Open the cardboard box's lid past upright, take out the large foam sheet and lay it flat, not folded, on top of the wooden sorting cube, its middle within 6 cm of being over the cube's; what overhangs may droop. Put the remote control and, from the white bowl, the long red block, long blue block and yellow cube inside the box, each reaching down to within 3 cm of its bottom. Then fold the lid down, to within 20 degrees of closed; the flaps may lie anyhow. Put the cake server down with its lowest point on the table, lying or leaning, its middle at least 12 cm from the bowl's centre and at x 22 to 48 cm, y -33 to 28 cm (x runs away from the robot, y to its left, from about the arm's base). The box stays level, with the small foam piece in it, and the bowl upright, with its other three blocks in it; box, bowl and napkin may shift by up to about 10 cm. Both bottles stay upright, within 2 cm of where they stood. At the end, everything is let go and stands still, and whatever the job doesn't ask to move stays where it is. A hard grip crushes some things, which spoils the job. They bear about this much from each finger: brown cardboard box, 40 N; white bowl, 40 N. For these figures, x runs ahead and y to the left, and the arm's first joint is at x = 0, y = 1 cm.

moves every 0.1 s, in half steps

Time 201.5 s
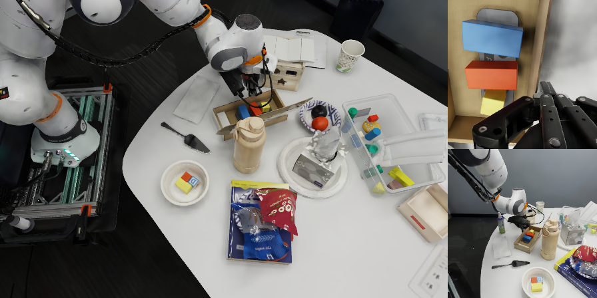C562 R524722426510599505455500589002e433583389

R502376470496506506512
R506368439495510510526
R513372415495510510518
R518380401495510512533
R522388398495510512524
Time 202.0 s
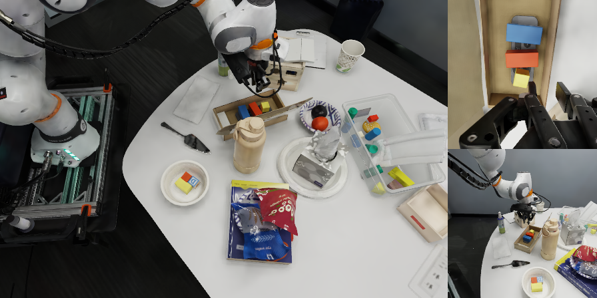C562 R527699415507600503460500592035e425573383

R526392402495510512531
R530394406495510512523
R532414410495508510522
R533436418497506508514
R529458428496504506505
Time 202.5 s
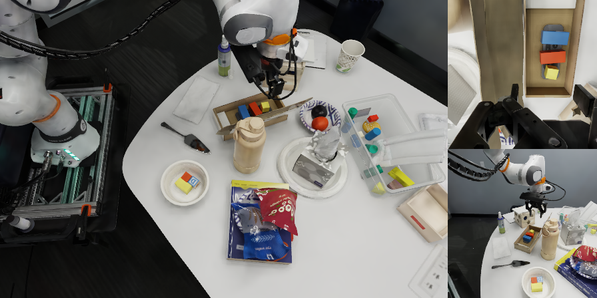C562 R531682397502600501465500594071e421569377

R524476442496502506500
R523486452496502506500
R522494461
R522498465
R522502469
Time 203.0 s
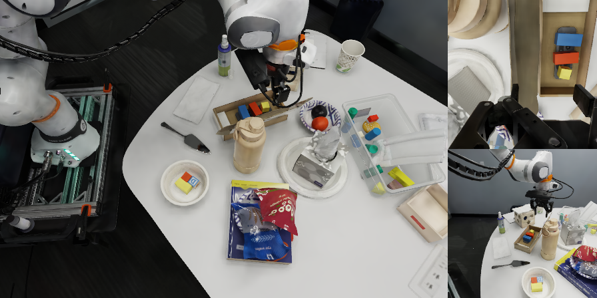C562 R533679389501600500465500594071e421569375

R522504471
R522504475
R521504477
R521504477
R521504477
